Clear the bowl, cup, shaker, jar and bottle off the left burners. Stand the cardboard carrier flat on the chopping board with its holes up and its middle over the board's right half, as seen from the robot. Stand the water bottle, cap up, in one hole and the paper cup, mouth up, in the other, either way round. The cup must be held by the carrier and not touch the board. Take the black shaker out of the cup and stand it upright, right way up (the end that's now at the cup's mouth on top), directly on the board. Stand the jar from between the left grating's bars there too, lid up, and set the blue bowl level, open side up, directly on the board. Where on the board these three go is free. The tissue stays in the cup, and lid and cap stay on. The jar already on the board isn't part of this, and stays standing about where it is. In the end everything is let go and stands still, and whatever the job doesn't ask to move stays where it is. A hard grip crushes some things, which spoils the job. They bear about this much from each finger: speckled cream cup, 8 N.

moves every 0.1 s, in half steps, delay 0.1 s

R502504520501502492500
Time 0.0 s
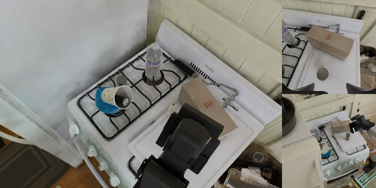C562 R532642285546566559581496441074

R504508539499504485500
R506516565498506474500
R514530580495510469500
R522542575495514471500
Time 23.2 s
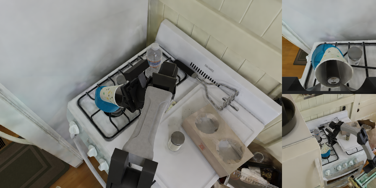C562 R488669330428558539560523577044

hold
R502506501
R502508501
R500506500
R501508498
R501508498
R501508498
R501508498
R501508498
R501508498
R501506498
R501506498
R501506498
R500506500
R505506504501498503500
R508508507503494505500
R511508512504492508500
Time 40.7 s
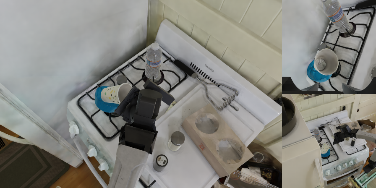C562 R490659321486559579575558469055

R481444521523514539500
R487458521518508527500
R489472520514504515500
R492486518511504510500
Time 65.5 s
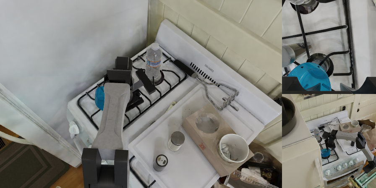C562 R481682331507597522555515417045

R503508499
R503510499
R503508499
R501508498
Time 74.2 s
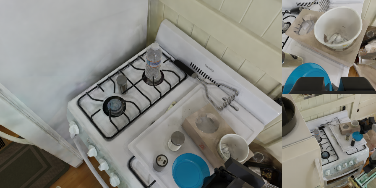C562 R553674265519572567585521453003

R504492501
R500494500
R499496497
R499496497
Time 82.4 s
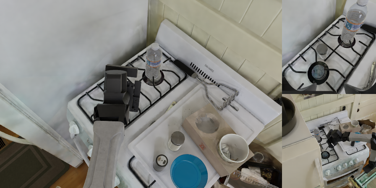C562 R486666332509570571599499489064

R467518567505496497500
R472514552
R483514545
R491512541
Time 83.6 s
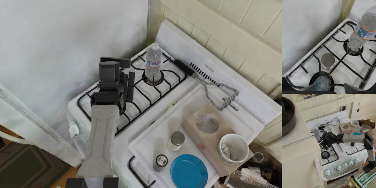C562 R481672343509569572599497490064

R491506522
R493506523
R493506523
R491506522
R493506516
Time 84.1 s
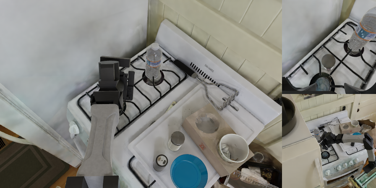C562 R481672345509569572600497491064

R495504509
R499500504
hold
hold
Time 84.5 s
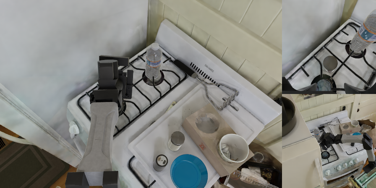C562 R480673346508568572600497491064

hold
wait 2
R503516516
R507530532
R510544547
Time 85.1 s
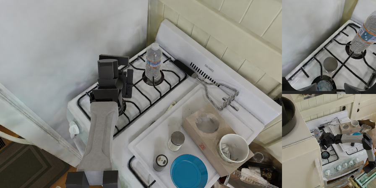C562 R480674348508568573600497491064

R510548547
R507534536
R507522530
R510512528
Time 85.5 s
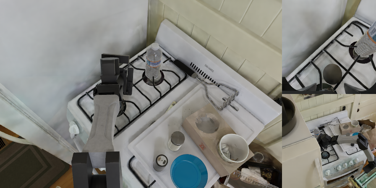C562 R480682354508570571600497491064

R510508528
R510510520
R508514513
R509514511
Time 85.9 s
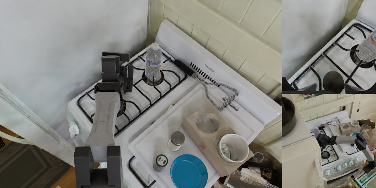C562 R480683358509568572600497491064

R508514513
R510514516
R510514514
R509512511
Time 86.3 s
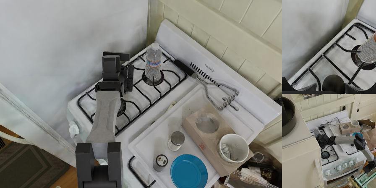C562 R480685360509568572600497491064

R509508505
R508504502
R508502502
R508502502
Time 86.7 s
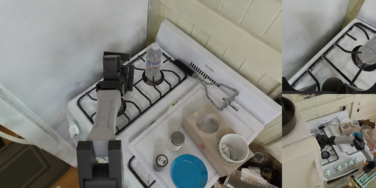C562 R481686361509568572600497491064

R508502501
R506504500
R503504499
hold
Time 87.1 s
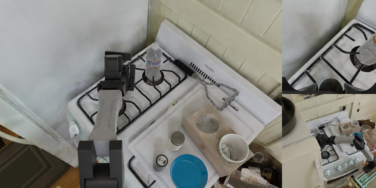C562 R482686361509568572600496491064

R496502499
hold
hold
R498500499500500500460
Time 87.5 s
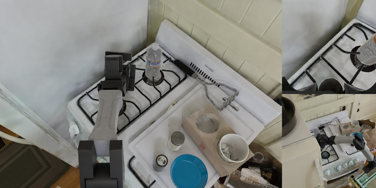C562 R482686361509568572600497491064

R498500499500500500460
R498500499500500500460
R498500499500500500461
R500500500500500500461
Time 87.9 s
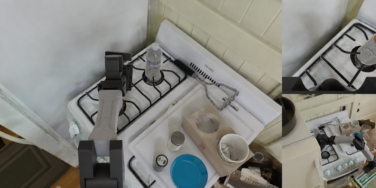C562 R482686361508568572600497491040

R501500498500500500461
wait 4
R501480498
R500458500
R500432500
R499410502
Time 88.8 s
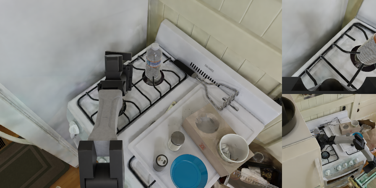C562 R482684361508569572600497491040

R501386498
R502376488500502500490
R513404454496512501490
R525438424494520500490
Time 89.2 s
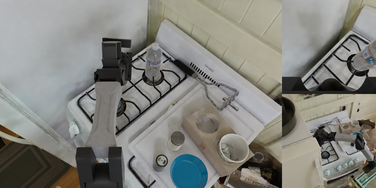C562 R482666364508565576600497491040

R534468395489528501490
R532474414491526501490
R538460424500530500490
R541452425506534500490
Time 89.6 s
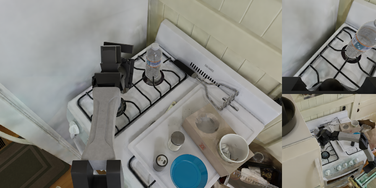C562 R485667352515571569598497483040

R547454408507538498490
R541450431509532499490
R542446436513534498490
R544452430511536497490
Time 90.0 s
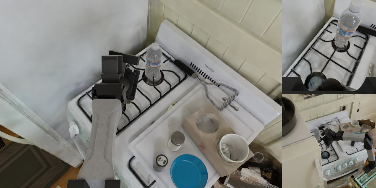C562 R489665340524571566595496470040

R546462412509538499490
R539462431509532499490
R542462430509534499490
R544466422507536498490
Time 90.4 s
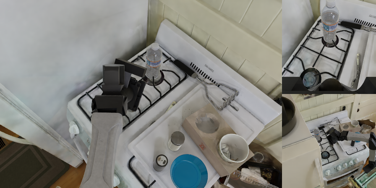C562 R494663330533570563590496457040

R546472406505538497490
R539472420503532497490
R539470420505532497490
R540474416505534497490
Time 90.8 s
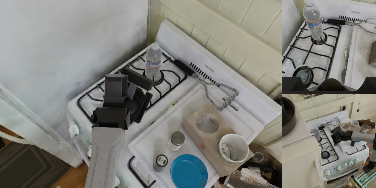C562 R499661320542569559584496445040

R546480399503538499490
R538480416501532498490
R536484421501532496490
R530494428501528496490
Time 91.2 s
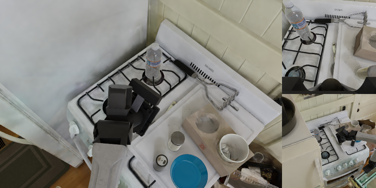C562 R504659309549569553575497434040

R529502425499528497490
R529500430499526497490
R526492445501522496490
R517498459503516497490
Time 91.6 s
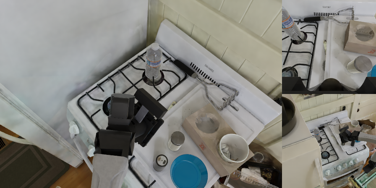C562 R507661302554570547569496428040

R512504470503512497490
R510508476503510497490
R511506485505508497490
R512500489508508496490
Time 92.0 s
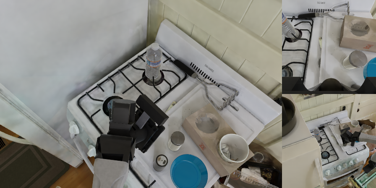C562 R507665298555571544567493426040

R513496494509508497490
R510492495509508497490
R510488495510508495490
R510484495510508495490
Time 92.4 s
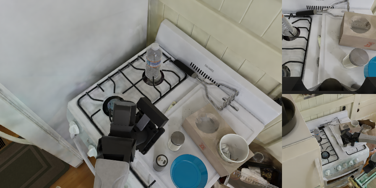C562 R508667298555571544567494426040

R510482495509506497490
R508480494509506497490
R508480494509506497490
R509480492509506497490
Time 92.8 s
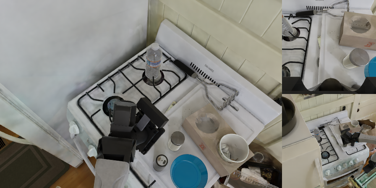C562 R508667298555571544567494426040

R508482494508506496490
R508490496505504497490
R504498499
R503504499
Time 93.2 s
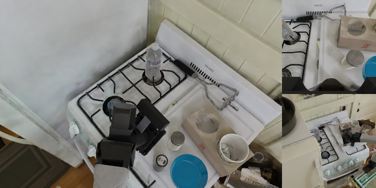C562 R509665298557568546565496424040

hold
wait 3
R500506500
R498512499
R498516499
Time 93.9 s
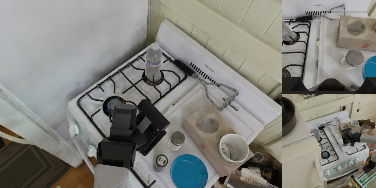C562 R509666297557568545565496424040

R497516501
R499514504
R498514506
R499512504
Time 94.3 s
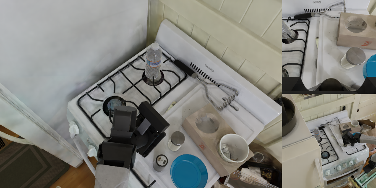C562 R509669297557569545565496424040

R499514504
R499514504
R499516504
R497518501
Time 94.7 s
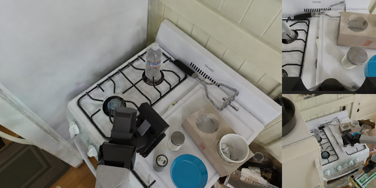C562 R509670298558567546564496424040

R500500500500500500490
R500500500500500500490
hold
hold
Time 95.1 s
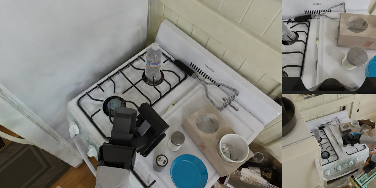C562 R509670298559567546564497423040

R500500500500500500517
R498500499500500500517
R500500500500500500517
hold
hold
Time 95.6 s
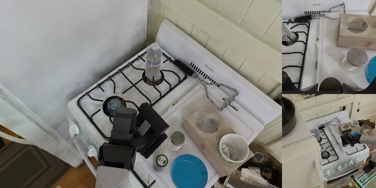C562 R510670298559566547564497423057

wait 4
R494484494
R489464490
R482442486
R479422487
R479434520504492499500
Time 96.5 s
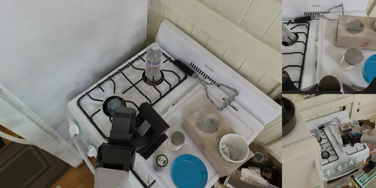C562 R509663297559566547563498423057

R482458549506484500500
R488486557504482501500
R490504577504476499500
R490508596509472499500
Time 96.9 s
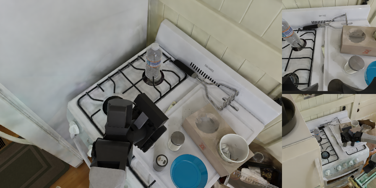C562 R507658303557564552567501426057

R491502611514468496500
R489496591513474498500
R491500592514472496500
R495500593516470495500
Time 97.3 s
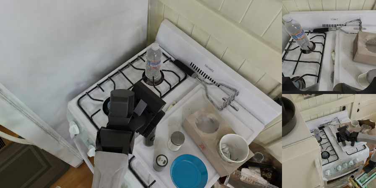C562 R507659315552559561575503434057

R499500607520468492500
R500498616523464488500
R499496620526462485500
R498490609526464485500
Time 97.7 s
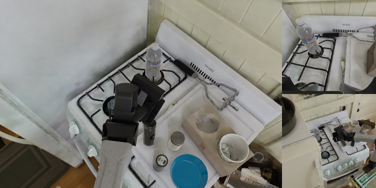C562 R507662328545552572583505445057

R498484609529464482500
R499484607530462478500
R499486588525468481500
R499488580523470480500
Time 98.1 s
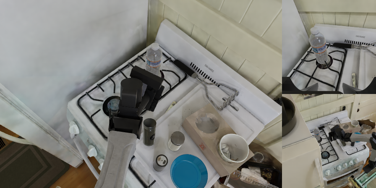C562 R508662340537540584590505458057

R500488571524472478500
R498488569522472478500
R498496552516478484500
R496502543510484489500
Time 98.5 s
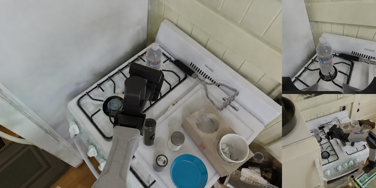C562 R509660348532528591594501467057

R498504539507488492500
R500508538504490493500
R500508538502492494500
R503504537502492494500
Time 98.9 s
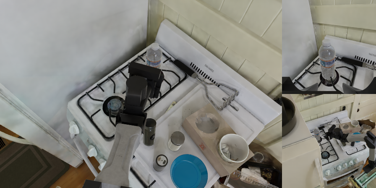C562 R509662351530525592595499470057

R503500537504492495500
R503500537504492495500
R501504530504492495500
R498506525501494496500
